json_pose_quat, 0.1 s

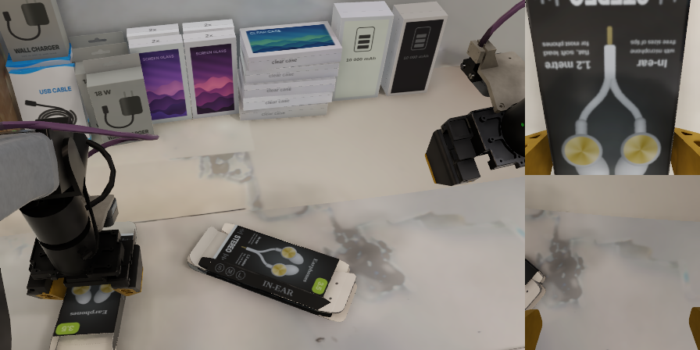R 271 -274 216, 48 -1 -88, 1 -100 2, 93. L 324 193 51, 6 -3 -100, -19 -98 2, 71. Camera -77 76 620, 68 -18 -71, -25 -97 0
{"right": {"position": [0.271, -0.274, 0.216], "rotation": [0.007, 0.969, 0.008, 0.246], "gripper": 0.093}, "left": {"position": [0.324, 0.193, 0.051], "rotation": [0.013, 0.995, -0.093, 0.029], "gripper": 0.071}}

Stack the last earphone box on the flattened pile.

{"right": {"rotation": [0.006, 0.969, 0.007, 0.245]}, "left": {"position": [0.323, 0.193, 0.066], "gripper": 0.070}}
